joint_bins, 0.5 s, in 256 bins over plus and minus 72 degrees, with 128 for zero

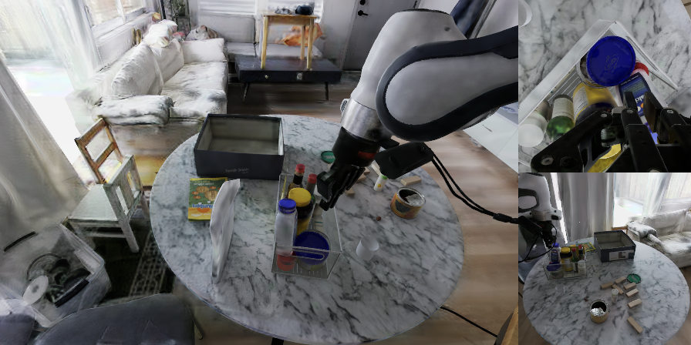R joints 32 3 -26 -125 15 132 -2, 551 98 225, 3 18 -98, 3 98 18, 12. Camera 371 456 600, 58 -51 -64, -63 -78 5

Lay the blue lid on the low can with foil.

129 128 127 128 128 128 128 36
